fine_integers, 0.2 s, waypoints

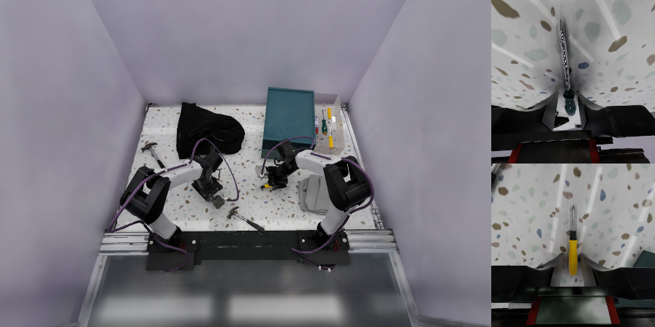R 248 -110 21, -13 57 -81, 98 22 0, 37. L 246 197 13, 2 0 -100, -68 74 -1, 39. Camera -173 12 964, 49 0 -87, -1 -100 0
24826,-11035,2067,-16273,-20308,-5223,3740,24557,19710,1283,-11320,29091,-46,3927

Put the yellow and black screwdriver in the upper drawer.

24824,-11032,2068,-16270,-20308,-5224,3341,24433,19740,1090,-11364,29163,-31,3421
